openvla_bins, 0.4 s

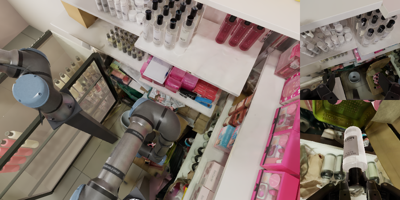R 158 329 1197, 68 39 62, 19 -91 37, 28. L -211 -374 515, 35 5 94, 65 70 -28, 88. Camera 645, 0 -37 -93

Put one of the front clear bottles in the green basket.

133 134 142 128 128 128 0 128 128 128 128 128 128 255
